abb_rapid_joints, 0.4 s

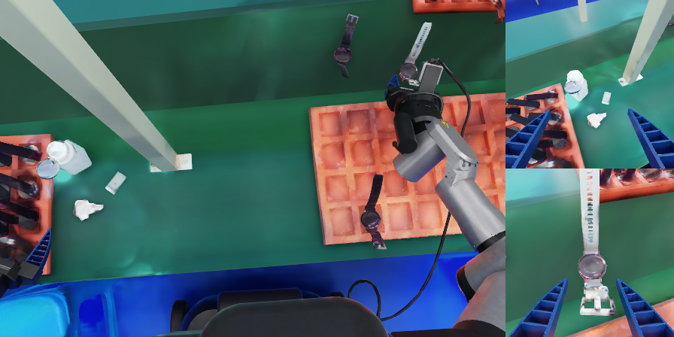R joints -29 -48 38 -69 -5 33 -22, 548 -415 36, 74 -22 -63, -28 -96 0, 63. L joints 31 24 57 -124 -87 -76 -36, 251 418 240, 77 -30 -56, -37 -93 -2, 102. Camera 182 -4 1040, 18 -1 -98, -8 -100 0
T_ROB_R: MoveAbsJ [-29.5,-47.5,37.8,-68.8,-4.8,32.6,-22.2], vmax, fine, tool0;
T_ROB_R: g_MoveTo 62.9;
T_ROB_L: MoveAbsJ [30.9,24.4,56.6,-124.0,-86.7,-76.4,-36.4], vmax, fine, tool0;
T_ROB_L: g_MoveTo 102.1;

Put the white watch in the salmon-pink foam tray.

T_ROB_R: MoveAbsJ [-33.5,-46.5,40.8,-59.5,-8.9,24.7,-26.0], vmax, fine, tool0;
T_ROB_R: g_MoveTo 63.9;
T_ROB_L: g_MoveTo 102.2;
